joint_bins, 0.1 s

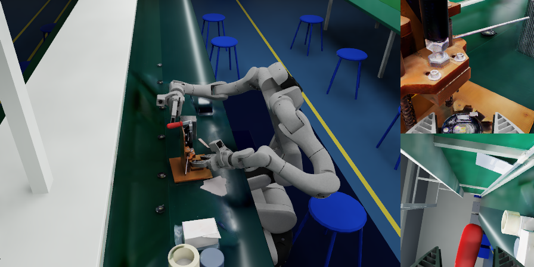R joints -35 -41 -24 -94 159 -60 -23, 491 69 278, 10 99 4, 16 2 -99, 51. L joints 113 49 -39 -156 -55 51 -23, 379 112 61, 56 -65 -51, -75 -66 1, 55. Camera 513 1510 1184, -8 -82 -56, -99 10 0

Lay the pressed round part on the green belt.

126 126 133 131 123 121 132 118 130 130 129 129 128 126 129 120
